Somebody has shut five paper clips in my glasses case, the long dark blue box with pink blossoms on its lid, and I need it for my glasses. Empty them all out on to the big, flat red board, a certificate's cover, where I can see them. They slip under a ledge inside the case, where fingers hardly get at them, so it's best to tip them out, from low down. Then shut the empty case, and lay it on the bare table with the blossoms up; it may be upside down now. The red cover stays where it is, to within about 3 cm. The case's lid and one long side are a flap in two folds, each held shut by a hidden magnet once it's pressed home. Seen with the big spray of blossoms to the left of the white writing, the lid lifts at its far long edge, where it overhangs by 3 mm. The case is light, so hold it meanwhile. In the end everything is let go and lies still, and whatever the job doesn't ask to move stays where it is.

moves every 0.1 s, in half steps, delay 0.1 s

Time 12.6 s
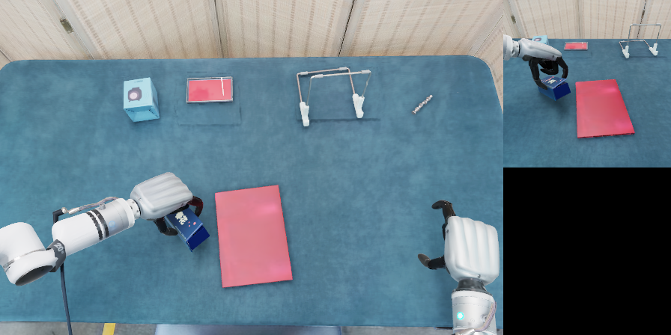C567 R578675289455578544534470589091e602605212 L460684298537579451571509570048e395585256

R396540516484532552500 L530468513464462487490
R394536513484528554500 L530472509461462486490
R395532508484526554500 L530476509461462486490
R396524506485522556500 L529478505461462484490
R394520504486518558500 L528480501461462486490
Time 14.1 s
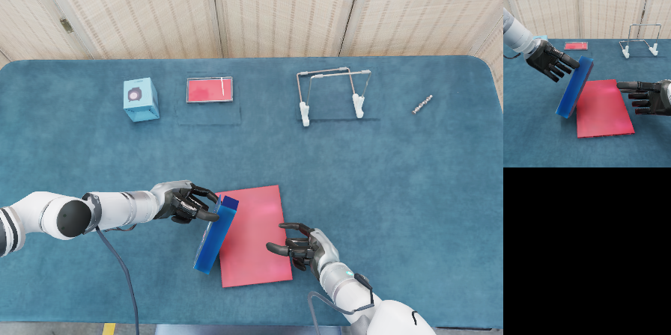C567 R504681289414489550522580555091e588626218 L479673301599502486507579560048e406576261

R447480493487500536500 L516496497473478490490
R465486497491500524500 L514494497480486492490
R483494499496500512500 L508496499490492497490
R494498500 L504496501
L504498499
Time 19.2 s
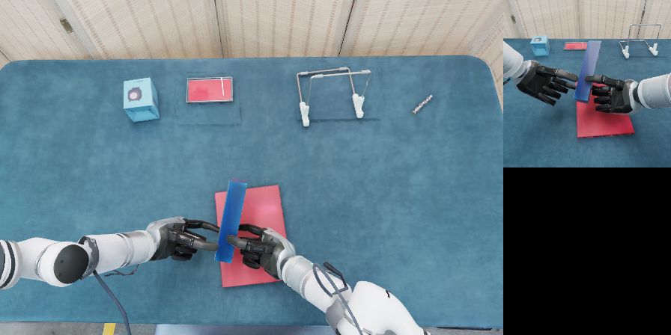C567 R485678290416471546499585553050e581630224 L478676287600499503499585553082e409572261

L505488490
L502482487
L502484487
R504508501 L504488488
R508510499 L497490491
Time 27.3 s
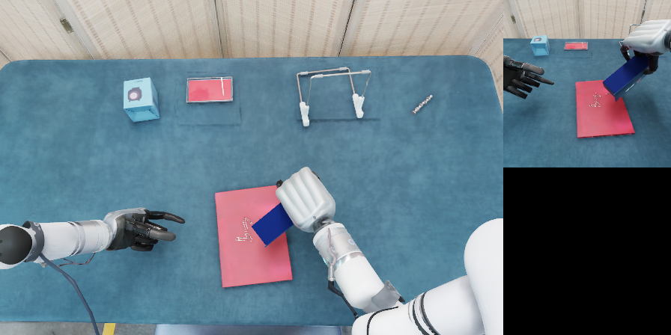C567 R519673305493599510439487578050e567588258 L456676293600499504499585552085e388576251

R509506478525498517490
R513510470536500524490
R515516463536500526490
R511518463536500526490
R508516468532500521490
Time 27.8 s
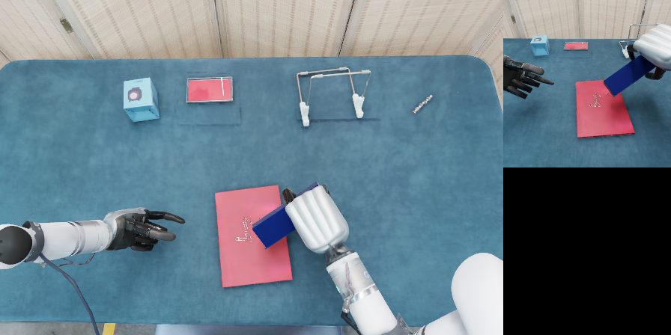C567 R522673300474588540443453567050e571609251 L456676293600499504499585552085e388576251

R505516471529500518490
R502512482518500511490
R502510487506500504490
R498500501488500496490
R498498511475502487490
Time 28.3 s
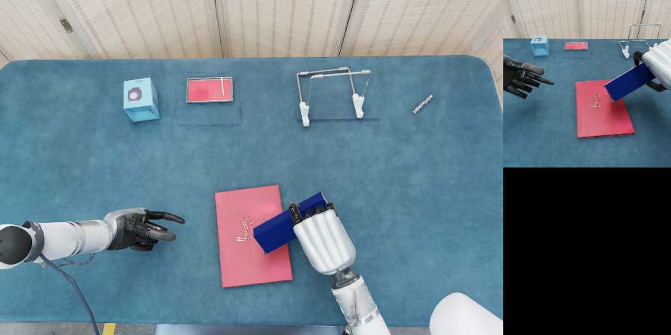C567 R522675296469582549447443562050e571618245 L456676293600499504499585552085e388576251

R494490525464502481490
R493490528459500478490e508382556
R489486529458500476490e496374550
R491492529459500474490
R491492522470500481490
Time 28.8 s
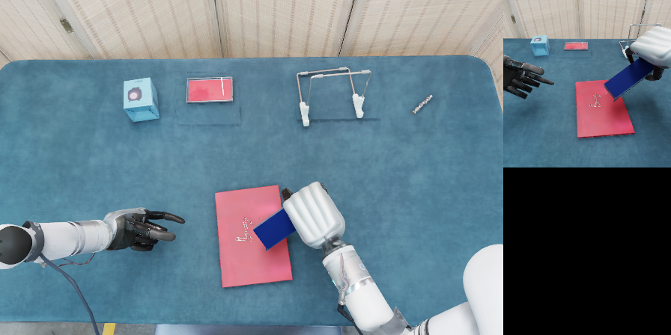C567 R521675303488598516440480578050e571597256 L456676293600499504499585552085e388576251

R493492517481500487490
R496496506491500492490
R498496501
hold
hold
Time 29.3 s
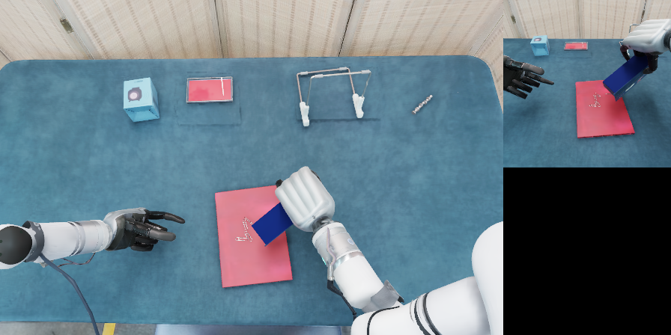C567 R520673305495600508439490579050e567584259 L456676293600499504499585552085e388576251

hold
R500496500499500503490
R499488498497502503490
R492486496492510513490
R485486494487516523490
R480496492478524535490
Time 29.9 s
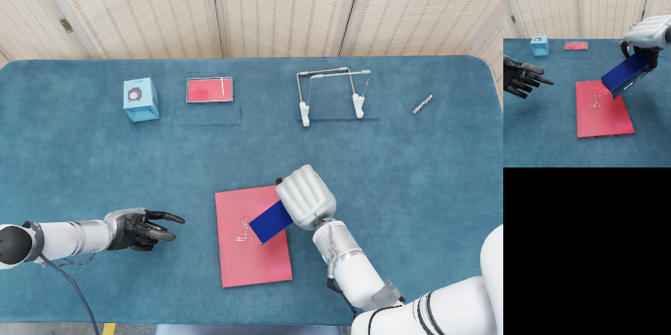C567 R518671304485599503445489583050e569583258 L456676293600499504499585552085e388576251

R480506490472532543490
R475510489471532546490
R472512486472532548490
R470512485472532548490
R470514485472532548490
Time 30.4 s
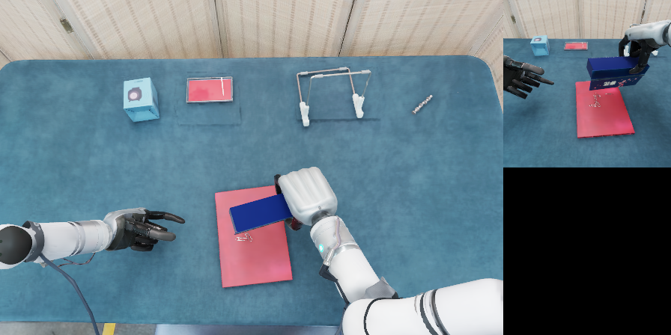C567 R510672302444582490476495597050e573587256 L456676293600499504499585552085e388576251

R468514486472532549490
R467514484471532550490
R464514482471530550490
R461514484471528550490
R460514482471528550490
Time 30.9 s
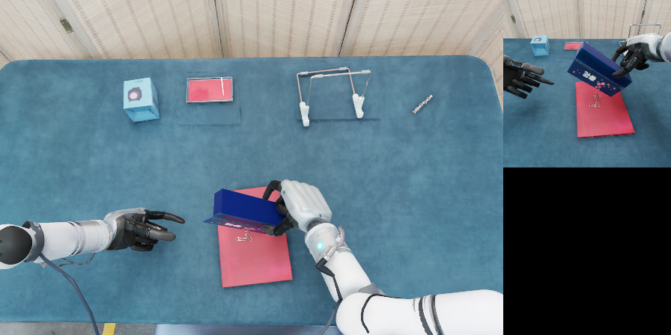C567 R500674299411545495502515599050e578597251 L456676293600499504499585552085e388576251

R460514482471528550490
R459514480469526551490 L499490498506500498473
R458514481469526551490 L497480497509500497473
R458514482469526553490 L492462496518496492462
R458512482467526553490 L490446497525494487473
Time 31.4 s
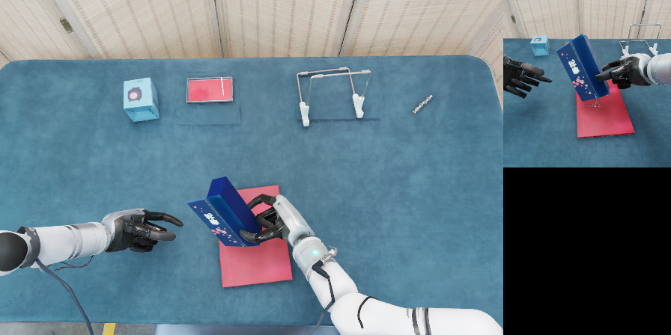C567 R490676295401501513512544589050e580612244 L456672291600496504502581558042e384575248

R460512482468524549490 L488442496527494487493
R461510484469524546490 L487440498528494488500
R470508487478518535490 L489454499522494490500
R480506490485510524490 L492470501515496493500
R490502495494506513490 L496486499508498497500
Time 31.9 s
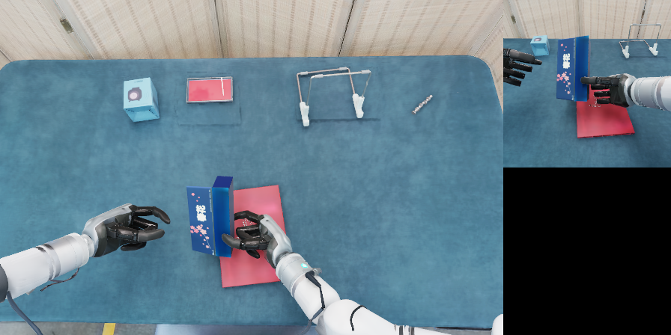C567 R482678292410473533507566574050e579624235 L454660290599485506506568573031e374576237

R497500497 L498494501
hold
hold
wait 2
L518502498
L537504498
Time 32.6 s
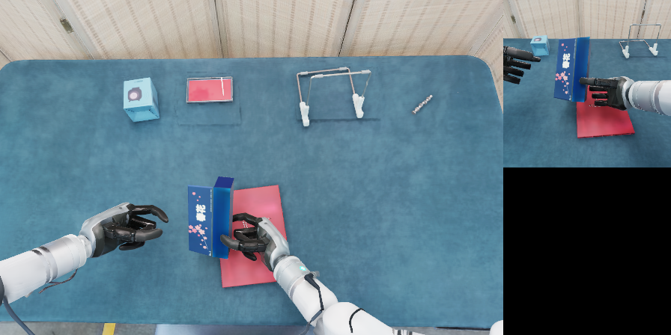C567 R482678292410471534507567574050e579626233 L455659290599485506505567574031e374577237

L547504497
L546506499501502497500
L534518512
L520528527
L516534535
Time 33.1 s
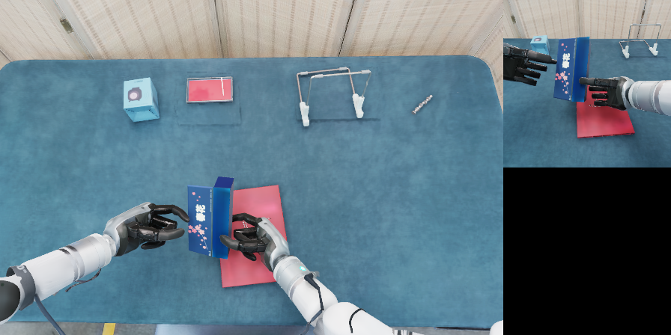C567 R482678292410471534507567574050e579626233 L464663293599484505507566575031e381579245

L526532533
L534526526
L538522519
L533516510
L530510507
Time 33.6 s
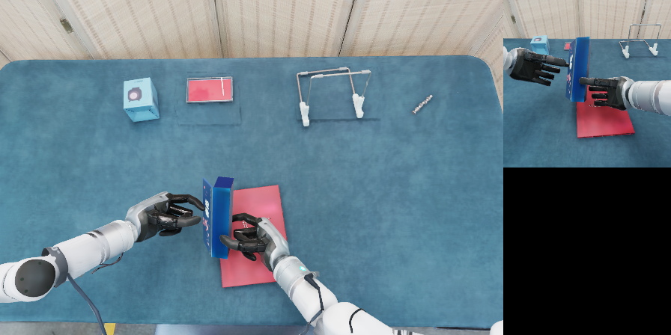C567 R482678292411471534507567574050e579626233 L471669299599484505507566575031e387585251

L522506503
L519504500
L504502501498500501540
L496500499500500500540
L494500502500500500532
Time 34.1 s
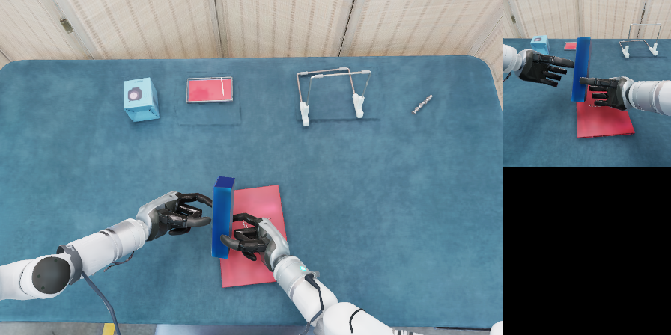C567 R482678292411471534507567574050e579626233 L474670299599484505507567574062e391586253

L495502504500500500518
L506502504500500500509
L516502503
L529502499
L533502497
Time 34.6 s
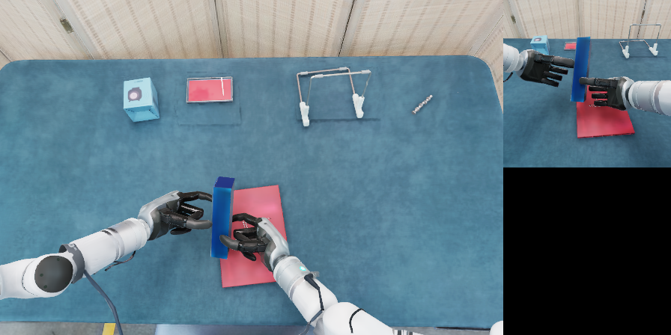C567 R482678292411471534506567574050e579626233 L476671300599484505507567574076e392586254

L528502495
L521502495
L510502499500500500460
L506500498500500500460
L501500497500500500477
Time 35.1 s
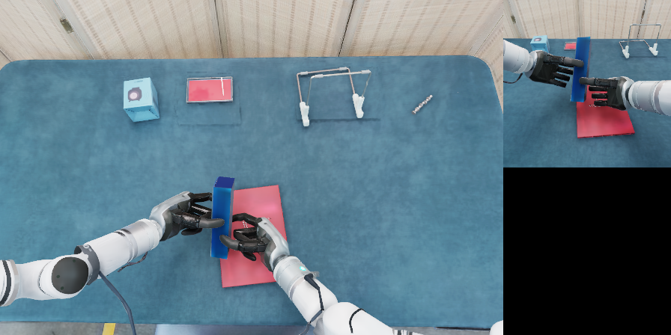C567 R482678292410471534506567574050e579626233 L480671299599484505507566574050e397586257

L501500497500500500487
L501500497500500500487
L501502497500500500487
hold
hold
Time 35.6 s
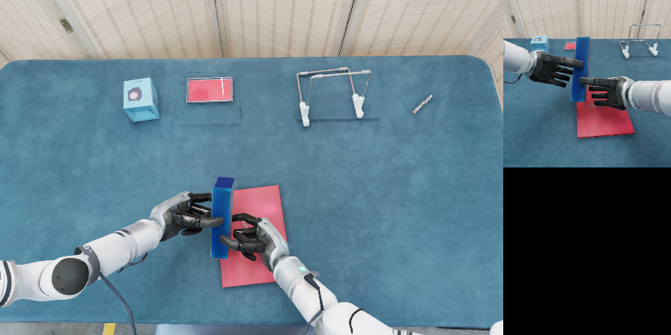C567 R482678292410471534506567574050e579626233 L480671299599484506506566575049e397586257

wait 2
R500502500498500501539
R500502500498500501539
R501500502500498500522
R501500502500500500506 L499498504
L499498504
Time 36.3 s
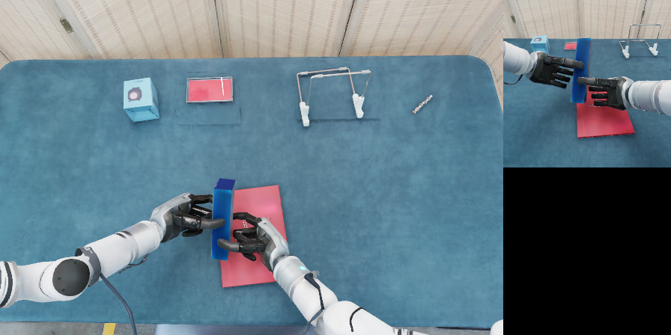C567 R482678292410471534506567574077e579626233 L481671299599484505507567574049e397586257

L499498503
hold
R515504493 L497498503
R528508488 L495498504
R561514479 L476500504502500506490
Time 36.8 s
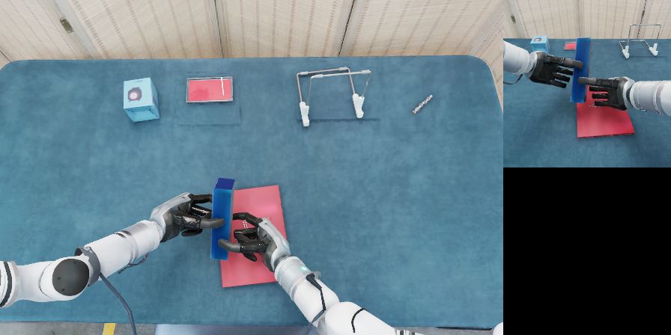C567 R484679291411471534506567574077e582625230 L480671299599484505506567574049e397585257

R580512473 L458502506503502509490
R594502472 L430508507511504526490
R596490472 L413512504516504541490
R597484474 L403512512520502548490
R595484476 L399512513522504552490
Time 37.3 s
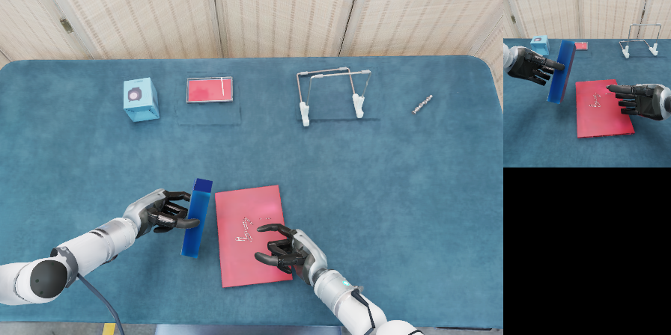C567 R504677284411470534505567574077e594618217 L462673300599511502493558581049e399576257

R573488479 L396514512520504552490
R554492484 L396514512520502552490
R527496491 L396520512518502553490
R512500498 L398524509516504554490
L397528507514506554490
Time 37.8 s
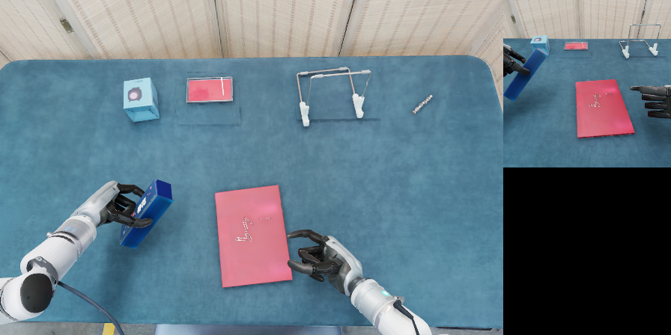C567 R515675281411471534506567574077e600612208 L436678303583556503474534590049e409570260

L396530506512506555490
L397534507512508553490
L398534509512508553490
L398538505510508554490
L399542502510510554490
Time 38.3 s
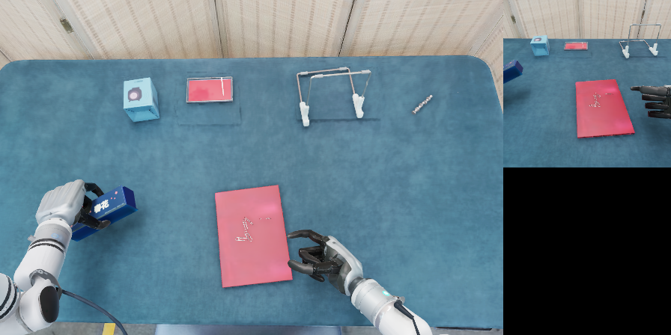C567 R515675281411471534506567574077e600611208 L409687305546588505470510595049e418581263

L420548502508508542490
L441552499504506530490
L472552497501502516490
L488548496
L497534497
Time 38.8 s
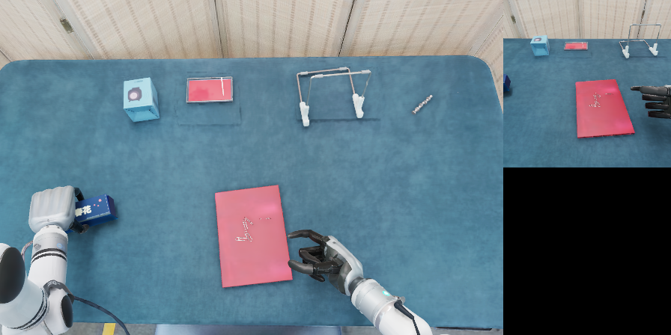C567 R516675281411471534506567574077e600611208 L397699306525597508474499596049e420597262

L497520497
L499508498
L499504496
hold
hold
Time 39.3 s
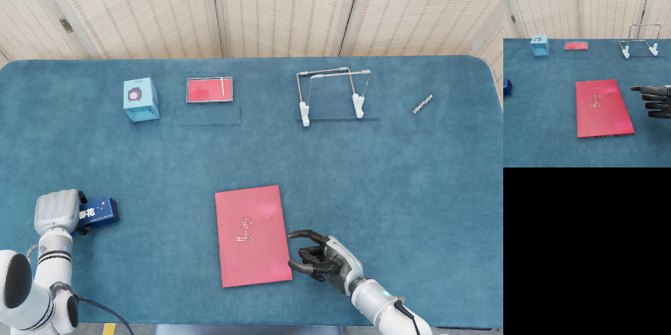C567 R516675281411471534506567574077e600611208 L397702305525597507473500596049e420601261

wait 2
L498500501500500500537
L500500500500500500537
L500500500500500500520
L500500500500500500505
hold
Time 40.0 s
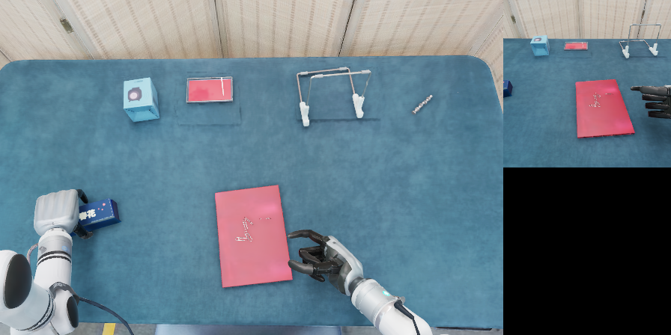C567 R516675281411471534506567574077e600612206 L397702305525597508473499596074e420600261

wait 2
R500500481 L500490500
R500500462 L500478500
R499504429 L503452501
R500504405 L502432499
R500502418 L502412499
